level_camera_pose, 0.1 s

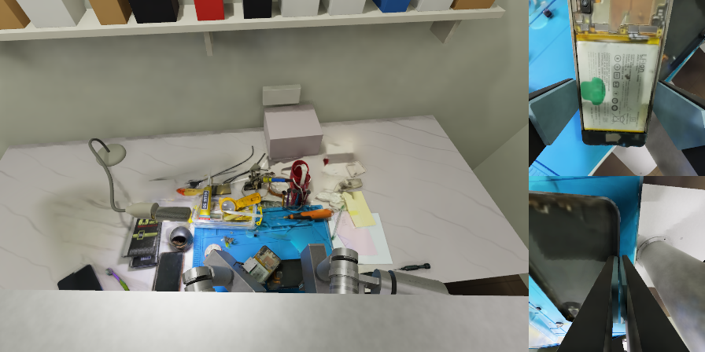R 123 785 148, -15 99 -1, 6 0 -100, 1. L -35 768 171, 33 92 19, 72 -11 -68, 72. Base. Camera 830, 1 82 57, 100 -1 0
R531696287485599499506500400001 L491692293533592519572489432072 B500500500

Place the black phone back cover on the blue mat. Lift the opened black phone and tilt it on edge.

R530697286485599498515500401000 L493692291541590516553491416061
